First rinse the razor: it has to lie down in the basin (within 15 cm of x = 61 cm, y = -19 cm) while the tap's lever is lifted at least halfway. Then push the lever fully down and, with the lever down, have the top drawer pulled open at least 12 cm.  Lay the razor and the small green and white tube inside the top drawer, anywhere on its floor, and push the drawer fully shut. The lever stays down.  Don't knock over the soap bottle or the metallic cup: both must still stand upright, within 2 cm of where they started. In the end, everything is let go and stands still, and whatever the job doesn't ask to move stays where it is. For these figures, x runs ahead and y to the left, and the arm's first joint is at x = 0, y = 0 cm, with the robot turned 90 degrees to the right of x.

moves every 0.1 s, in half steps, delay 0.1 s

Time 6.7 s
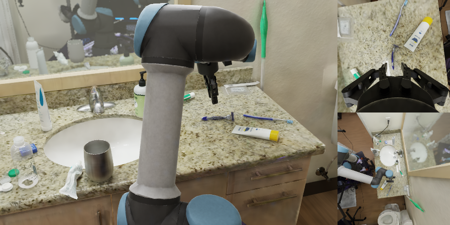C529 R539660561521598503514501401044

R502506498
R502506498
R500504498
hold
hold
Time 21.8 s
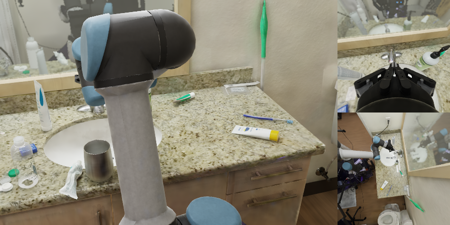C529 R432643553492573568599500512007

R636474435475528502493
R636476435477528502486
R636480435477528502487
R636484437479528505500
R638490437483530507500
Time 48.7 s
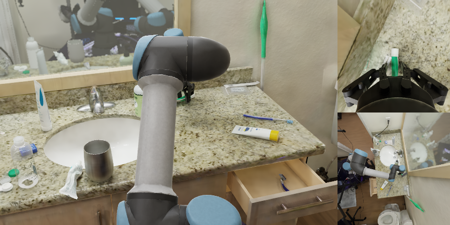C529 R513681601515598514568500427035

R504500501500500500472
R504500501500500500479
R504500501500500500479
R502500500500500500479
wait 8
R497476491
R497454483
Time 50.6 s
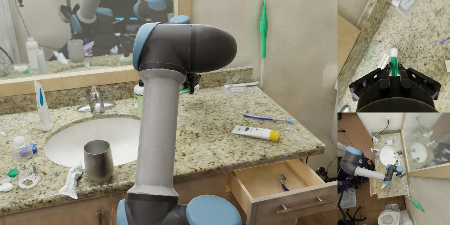C529 R520666589513598511573498432020

R606462398487466504490
R597472388487466504490
R590478383487466504490
R580486371487466504490
R572492368487464504490
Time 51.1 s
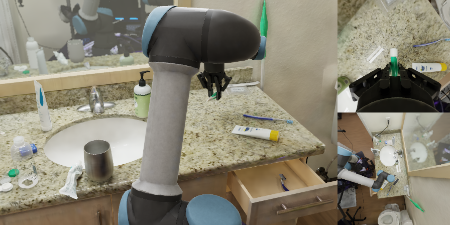C529 R543661564508600504589494454020

R567496363487464504490
R564498365487464504490
R563498362487464504490
R563500362487464504490
R563500362485464504490
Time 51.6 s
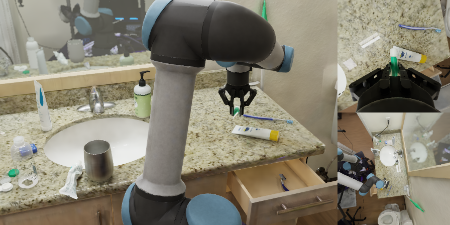C529 R559662533505600494598494482020

R565500363485464504490
R565500361486464502490
R565500361488464502490
R563508364488466502490
R560516370487466504490
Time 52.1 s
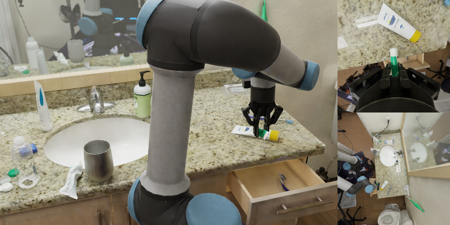C529 R574663501505599484599497511020

R547546396489474502490
R537572423492480501490
R519592460496490499490
R509594481
R501596496
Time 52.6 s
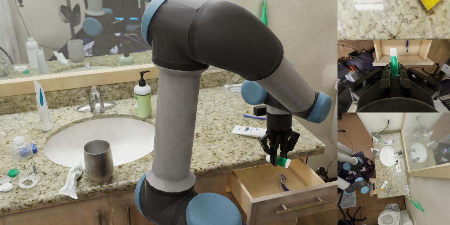C529 R583677483507597478596500528020

R500596498
R493576517
R488558535
R484546546510500504490
R487548544519500505490
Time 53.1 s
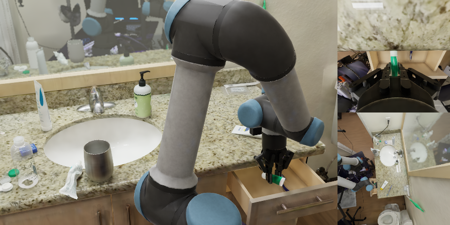C529 R582696486506597478596500528020

R489550533535498510490
R493552519541498513490
R496554510546500514490
R496554510544500513490
R497552508533500509490
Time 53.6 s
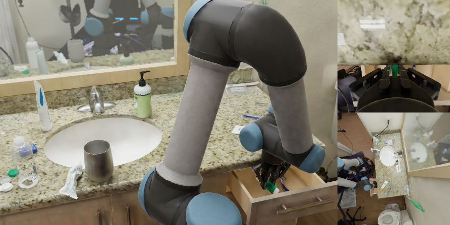C529 R580708492498600507596500528020

R497548506521500505490
R498530502508500503490
R498512500
R498498500500498500518
R500498500500500498518
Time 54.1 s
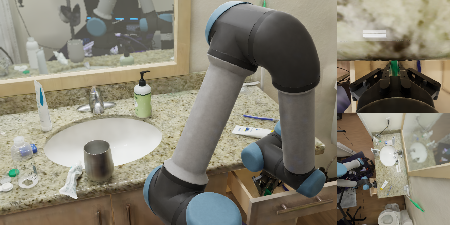C529 R580715493494598519596501528020

R500498500500500498518
R500498502500500500511
hold
hold
hold
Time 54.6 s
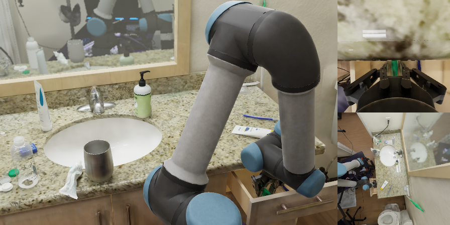C529 R579715493494598520596500528038

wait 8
R503476494
R504452490
R507410483
R510388477
R524376465492500497500
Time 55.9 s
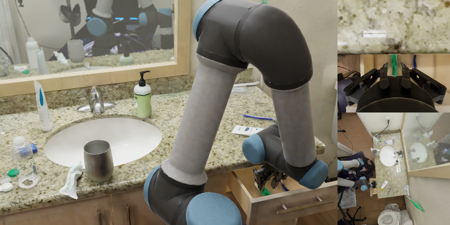C529 R580704491494598520596500528038

R535382457486500496500
R558422430486500496462
R571460410492500499462
R585496390494500499463
R586504384494500499478
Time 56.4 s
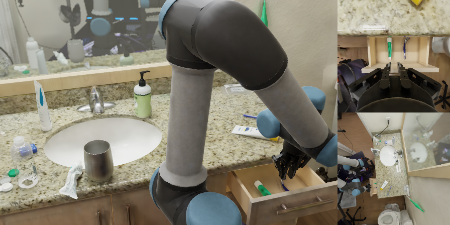C529 R591685477497599512596500528014

R573530398496500499493
R558552416
R530578454
R512586478
R498580498
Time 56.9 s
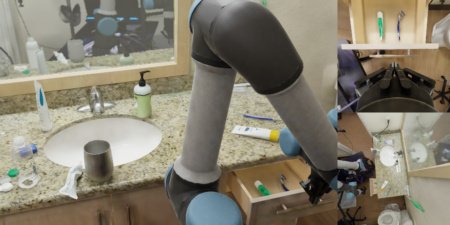C529 R605693459498599510596499528001

R498568498
R496540497
R494520497
R496504497
R496504497
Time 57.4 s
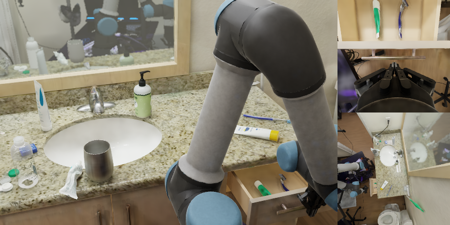C529 R605705459497599510596499528001

R496504497
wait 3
R496502514
R492504527502502500499
R486504550514500504499
R483504566525500508499
